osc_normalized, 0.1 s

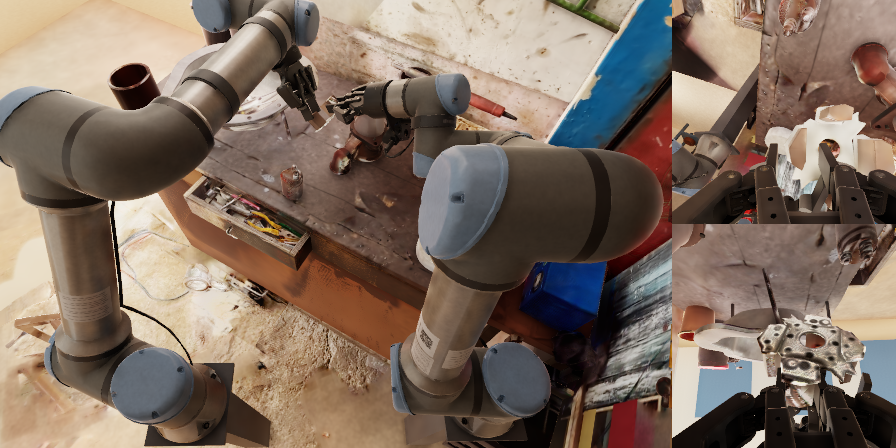R 605 -10 276, 48 73 -50, -83 56 2, 24. L 585 45 275, -41 -41 -81, 89 -36 -27, 36. Camera -132 -8 929, 53 0 -85, -1 -100 -1

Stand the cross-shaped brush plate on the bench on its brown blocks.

[0.000, 0.000, 0.000, 0.000, 0.000, 0.000, 0.99, 0.033, 0.033, 0.070, 0.000, 0.000, 0.000, 0.17]
